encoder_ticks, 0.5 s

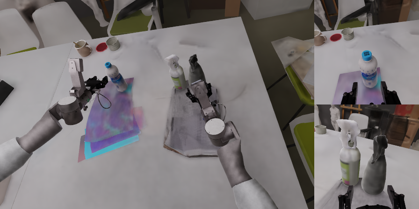R joints 18 29 -23 -85 23 16 -3, 636 -215 136, 94 21 -25, 25 -96 13, 70. L joints -78 43 88 -87 -95 18 40, 679 206 232, 89 -6 -46, -11 -99 -7, 46. Camera 127 -216 853, 51 21 -83, 2 -97 -23
2254,2381,1782,1078,2309,2230,2010,70,1164,2537,3048,1058,971,2255,2507,46

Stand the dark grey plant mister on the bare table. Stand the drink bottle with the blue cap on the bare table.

2264,2334,1807,1120,2305,2194,1997,70,1182,2514,3018,1085,968,2224,2523,47
